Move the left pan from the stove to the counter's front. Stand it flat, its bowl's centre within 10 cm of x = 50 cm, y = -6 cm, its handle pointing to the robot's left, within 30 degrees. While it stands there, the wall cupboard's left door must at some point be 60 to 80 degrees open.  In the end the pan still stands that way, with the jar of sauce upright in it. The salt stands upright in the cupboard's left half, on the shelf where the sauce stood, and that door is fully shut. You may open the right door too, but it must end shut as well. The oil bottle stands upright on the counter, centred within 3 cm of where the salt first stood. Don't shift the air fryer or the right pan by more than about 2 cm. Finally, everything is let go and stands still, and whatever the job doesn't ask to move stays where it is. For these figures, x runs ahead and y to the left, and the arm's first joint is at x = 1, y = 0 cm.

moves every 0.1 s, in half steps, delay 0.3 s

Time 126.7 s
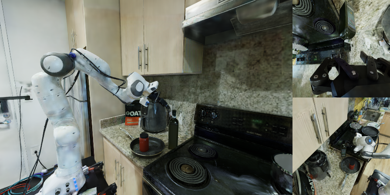C509 R538555466571567522470501595066e397486398

R492506503
R492506501
R494506500
R493506498
R493504498
R495504498
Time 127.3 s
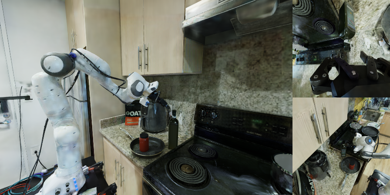C509 R538555466571567523469500595066e397486398

R495502498
R497500499
R497498499
R497496499
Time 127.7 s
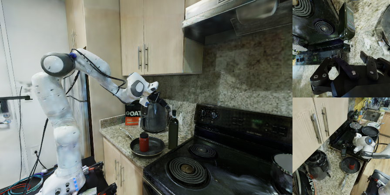C509 R538556466571567523469500595066e397486398

R497496499
R497496499
R497496499
hold
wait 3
